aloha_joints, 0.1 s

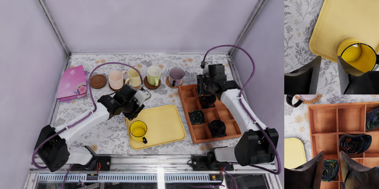R joints 7 78 64 -37 0 0, 338 -265 167, 63 7 -78, 11 -99 0, 32. L joints -42 76 57 -38 8 9, 223 85 136, 33 -46 -83, -81 -58 0, 32. Camera -177 38 976, 52 1 -86, 0 -100 -1
[-0.736, 1.328, 1.000, -0.661, 0.139, 0.161, 0.36, 0.116, 1.362, 1.112, -0.653, 0.008, 0.003, 0.36]

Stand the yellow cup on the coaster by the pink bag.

[-0.776, 1.301, 0.981, -0.675, 0.132, 0.143, 0.37, 0.116, 1.362, 1.112, -0.653, 0.008, 0.003, 0.37]
